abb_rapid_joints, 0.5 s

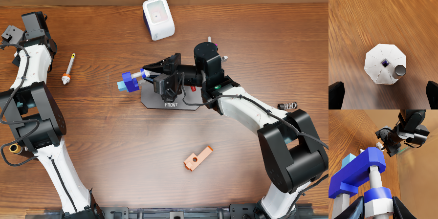R joints 25 111 65 24 -49 -72, 397 82 176, 23 94 -24, 61 5 79, 28. L joints 16 137 107 -28 -33 -41, 530 492 64, 29 65 -70, 91 -41 -1, 84. Camera 49 44 896, 31 -1 -95, -2 -100 0
T_ROB_R: MoveAbsJ [25.0,110.8,64.9,23.6,-48.7,-71.8], vmax, fine, tool0;
T_ROB_R: g_MoveTo 28.1;
T_ROB_L: MoveAbsJ [16.2,136.7,107.4,-27.8,-33.4,-40.5], vmax, fine, tool0;
T_ROB_L: g_MoveTo 84.1;

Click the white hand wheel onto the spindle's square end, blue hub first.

T_ROB_R: MoveAbsJ [26.9,111.5,65.3,24.7,-46.7,-70.4], vmax, fine, tool0;
T_ROB_R: g_MoveTo 0.0;
T_ROB_L: g_MoveTo 84.3;
